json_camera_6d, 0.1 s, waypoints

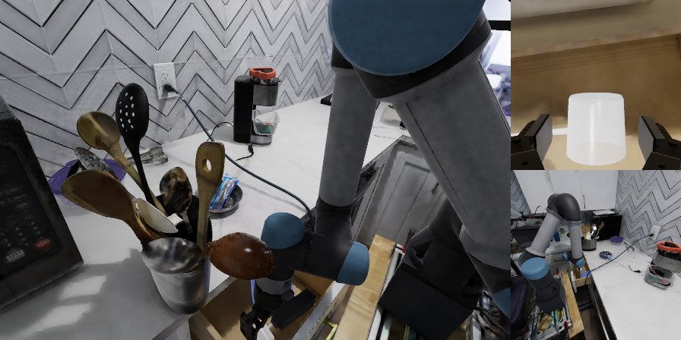R 21 370 572, -11 91 39, -78 17 -60, 61. Camera 463, 6 -85 -53
{"arm": {"position": [0.021, 0.370, 0.572], "rotation": [0.611, 0.374, -0.698, -0.784, 0.165, -0.598], "gripper": 0.061}}

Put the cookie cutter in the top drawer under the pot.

{"arm": {"position": [0.026, 0.350, 0.564], "rotation": [0.611, 0.372, -0.699, -0.785, 0.170, -0.595], "gripper": 0.061}}
